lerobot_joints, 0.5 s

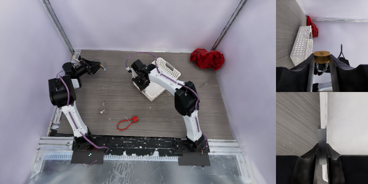R joints 41 124 105 -53 0 -2, 351 -3 74, 24 21 -95, 67 -74 1, 13. L joints 18 123 64 58 64 -90, 485 287 157, 69 -72 -1, 2 1 100, 30. Camera -138 22 933, 48 0 -88, 1 -100 1
{"right_j1.pos": 40.6, "right_j2.pos": 123.8, "right_j3.pos": 105.4, "right_j4.pos": -53.1, "right_j5.pos": 0.4, "right_j6.pos": -1.7, "right_grip.pos": 15, "left_j1.pos": 18.1, "left_j2.pos": 122.6, "left_j3.pos": 63.5, "left_j4.pos": 57.7, "left_j5.pos": 64.1, "left_j6.pos": -89.9, "left_grip.pos": 33}

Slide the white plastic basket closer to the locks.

{"right_j1.pos": 46.2, "right_j2.pos": 121.1, "right_j3.pos": 101.9, "right_j4.pos": -51.4, "right_j5.pos": 2.0, "right_j6.pos": 5.4, "right_grip.pos": 0, "left_j1.pos": 18.1, "left_j2.pos": 122.6, "left_j3.pos": 63.5, "left_j4.pos": 57.7, "left_j5.pos": 64.1, "left_j6.pos": -89.9, "left_grip.pos": 0}
